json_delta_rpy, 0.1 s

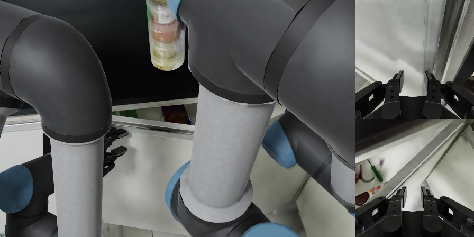R 308 -486 -53, 35 -24 -90, -57 -82 0, 25. L 399 -47 -79, 47 -74 -48, 47 -25 85, 35. Camera -114 -32 696, 56 -17 -81, -29 -96 0

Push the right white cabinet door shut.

{"right": {"position": {"x": 5.4, "y": 1.0, "z": -0.6}, "rotation": {"roll": -0.8, "pitch": -1.1, "yaw": 0.0}, "grip": 0.29}, "left": {"position": {"x": 3.3, "y": -2.5, "z": -0.3}, "rotation": {"roll": 0.0, "pitch": 0.1, "yaw": 1.4}}}
